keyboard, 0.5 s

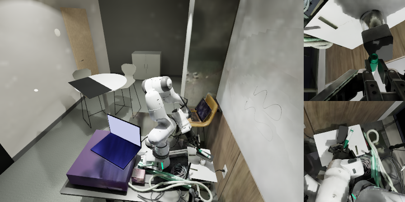R 360 890 780, 50 73 -47, 77 -11 63, 17. Camera 1091, 0 51 86, 100 0 0

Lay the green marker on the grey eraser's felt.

> d16 f2 w6 i2 q2 j2 x17
